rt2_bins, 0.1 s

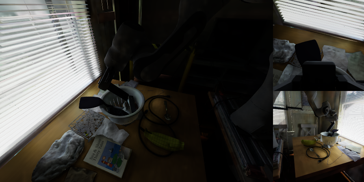R 742 93 304, 52 3 -85, 17 -98 7, 44. Camera 484 485 607, 19 -75 -63, -97 -26 1

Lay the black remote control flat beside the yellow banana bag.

0 125 131 131 128 129 128 147
